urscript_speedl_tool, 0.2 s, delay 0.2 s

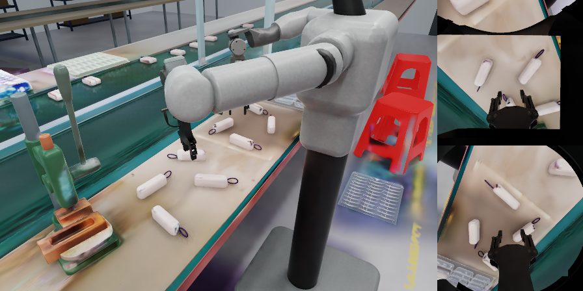R 68 536 1134, 0 99 -16, -100 -1 -7, 53. L -104 540 840, 9 99 5, 48 0 -88, 54. Camera 640, -1 52 85, 100 2 0

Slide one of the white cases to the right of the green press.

speedl(in_tool([0.070, 0.013, 0.037, 0.09, -0.17, -0.68]), a=5) # right
rq_move(68) # right
speedl(in_tool([0.036, 0.059, 0.034, -0.04, -0.12, 0.60]), a=5) # left
rq_move(68) # left
